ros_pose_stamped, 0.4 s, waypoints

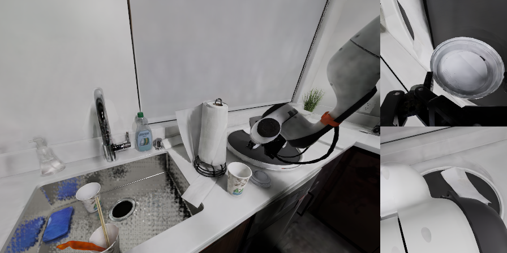R 625 -63 93, 58 -59 -57, -7 65 -75, 86. Camera 143 555 473, 83 -36 -42, -38 -92 5
pose: {position: {x: 0.6252, y: -0.0627, z: 0.0929}, orientation: {x: -0.157, y: 0.871, z: -0.385, w: 0.262}}
gripper: {position: 0.0864}

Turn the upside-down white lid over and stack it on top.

pose: {position: {x: 0.6188, y: -0.0626, z: 0.0976}, orientation: {x: 0.243, y: 0.849, z: -0.236, w: 0.405}}
gripper: {position: 0.0696}
